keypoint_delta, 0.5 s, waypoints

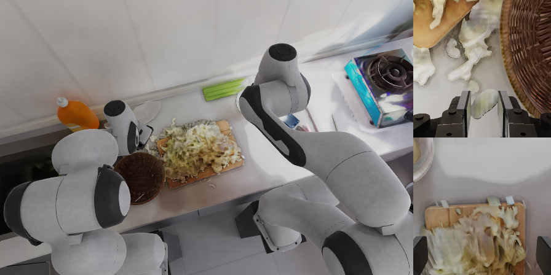R 184 856 449, -2 100 0, 27 1 -96, 85. L -295 1076 406, 0 100 -1, -40 0 -92, 22. Camera 1372, 0 93 38, 100 0 0

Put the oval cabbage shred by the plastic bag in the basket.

L491505405507500520489500480
